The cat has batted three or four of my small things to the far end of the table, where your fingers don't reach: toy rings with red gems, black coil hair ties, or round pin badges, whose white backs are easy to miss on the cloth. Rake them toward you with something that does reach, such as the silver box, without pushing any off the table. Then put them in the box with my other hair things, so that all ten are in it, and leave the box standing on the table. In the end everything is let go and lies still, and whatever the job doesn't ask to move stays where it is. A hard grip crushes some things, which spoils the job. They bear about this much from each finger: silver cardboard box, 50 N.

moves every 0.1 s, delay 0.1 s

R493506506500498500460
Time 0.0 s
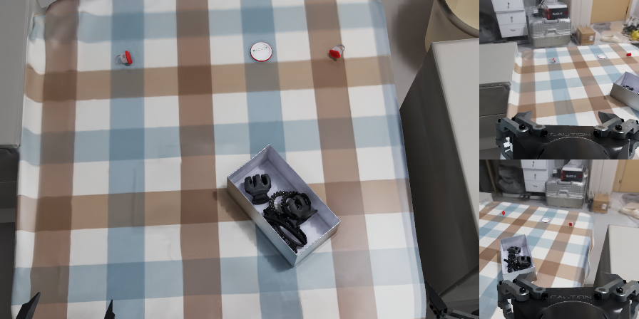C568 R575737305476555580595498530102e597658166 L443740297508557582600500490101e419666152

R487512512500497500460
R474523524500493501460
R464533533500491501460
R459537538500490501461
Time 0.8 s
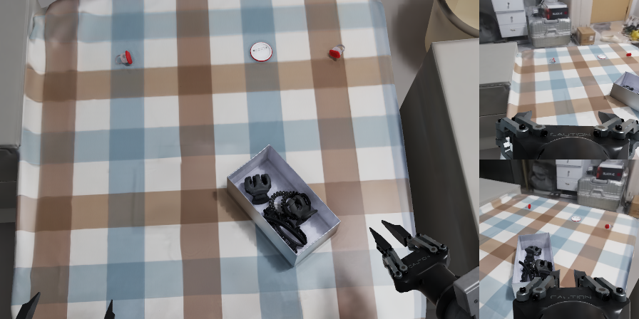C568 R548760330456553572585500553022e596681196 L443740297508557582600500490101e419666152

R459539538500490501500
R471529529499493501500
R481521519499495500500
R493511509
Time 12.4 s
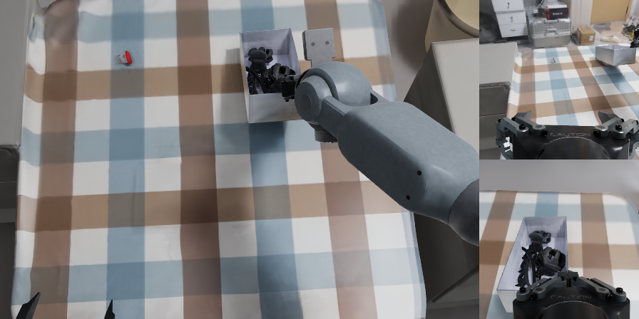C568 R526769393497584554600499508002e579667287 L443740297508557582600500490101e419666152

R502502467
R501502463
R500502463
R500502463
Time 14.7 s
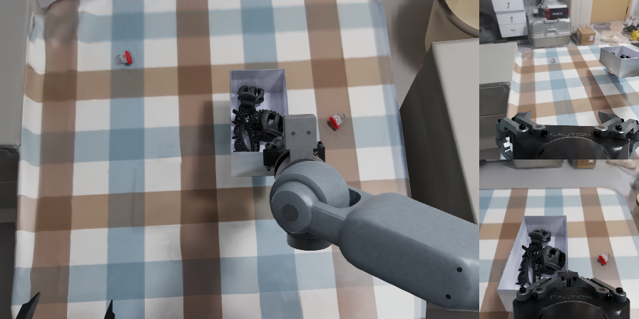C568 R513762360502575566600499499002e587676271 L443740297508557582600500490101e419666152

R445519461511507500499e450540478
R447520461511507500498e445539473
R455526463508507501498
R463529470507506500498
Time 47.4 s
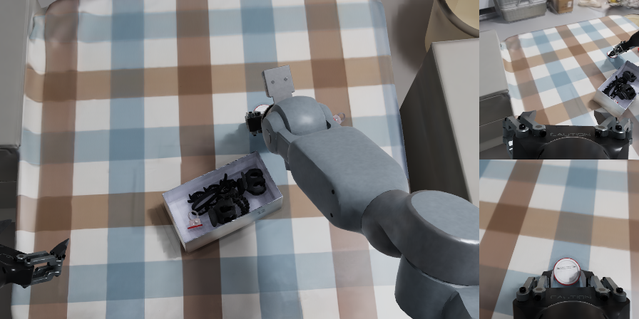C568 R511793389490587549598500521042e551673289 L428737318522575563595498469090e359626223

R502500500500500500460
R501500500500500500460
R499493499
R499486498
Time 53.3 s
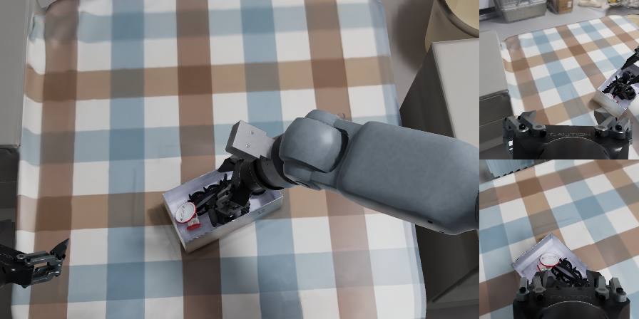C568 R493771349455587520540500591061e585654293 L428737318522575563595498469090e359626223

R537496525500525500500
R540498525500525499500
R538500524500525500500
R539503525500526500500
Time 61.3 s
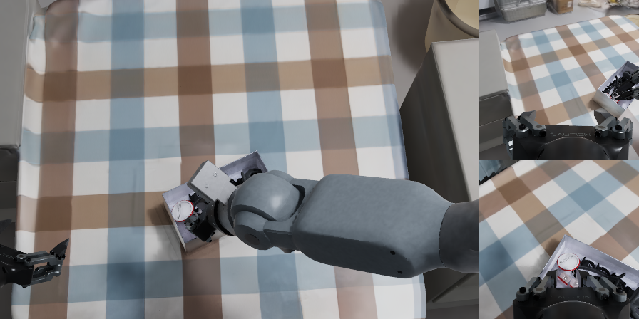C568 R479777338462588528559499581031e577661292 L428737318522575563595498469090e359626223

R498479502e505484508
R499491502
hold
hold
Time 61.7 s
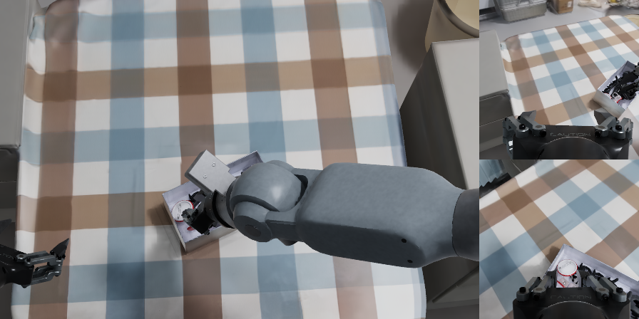C568 R479772338462588528559499581031e580657294 L428737318522575563595498469090e359626223

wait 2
R501490501
R502480501
R520467498501508501540
R537460495503515502540
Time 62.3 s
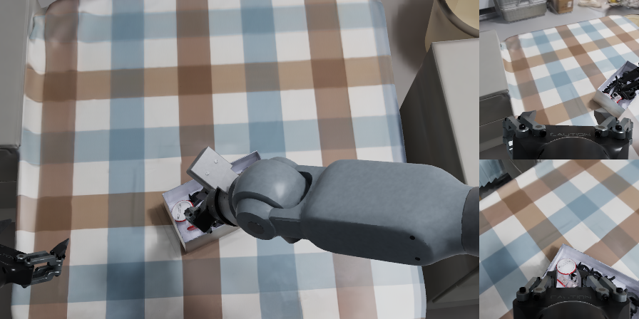C568 R482765339463588531563499578041e586654292 L428737318522575563595498469090e359626223

R550462488503518503540e553482476
R550466483502519504534e550483472
R554466484503519503523
R553466486503520503512
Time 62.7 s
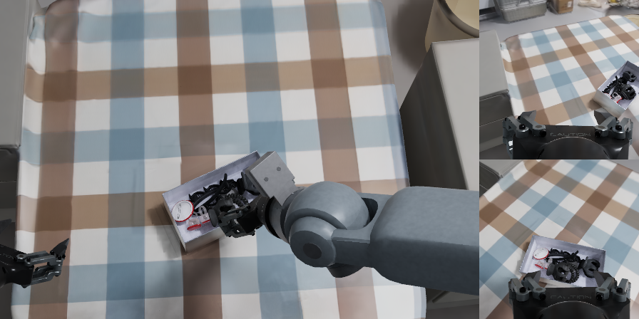C568 R506751335472585545583497556091e605647281 L428737318522575563595498469090e359626223

R552468484502519503500
R551468486503519503500
R537477490502514503500e526491466
R522484491501509502500e517496475
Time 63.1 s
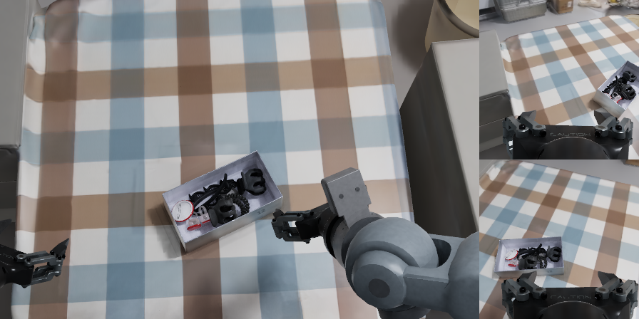C568 R526739330482582554595499533094e618642268 L428737318522575563595498469090e359626223

R510493496500504501500
R501498498
hold
hold
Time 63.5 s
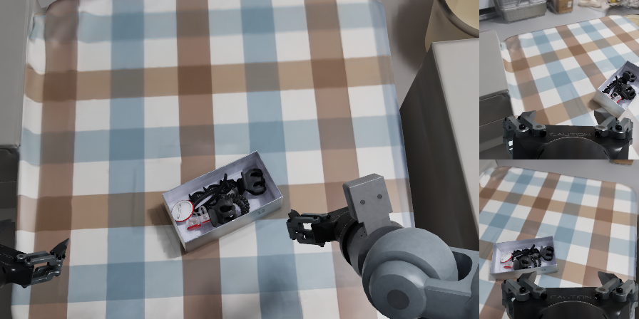C568 R529737328484582555596500529094e621641263 L428737318522575563595498469090e359626223

hold
hold
hold
hold
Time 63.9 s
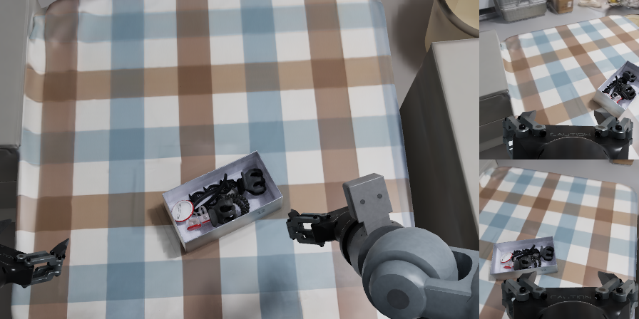C568 R529737328483582555596500529094e621641263 L428737318522575563595498469090e359626223

hold
hold
hold
hold
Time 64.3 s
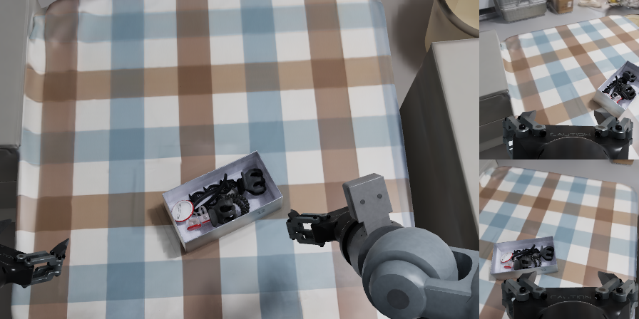C568 R529737328483582555596500529094e621641263 L428737318522575563595498469090e359626223

hold
hold
hold
hold
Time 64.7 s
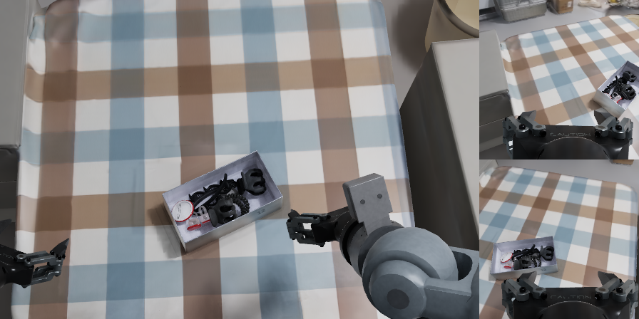C568 R529737328483582555596500529094e621641263 L428737318522575563595498469090e359626223

done
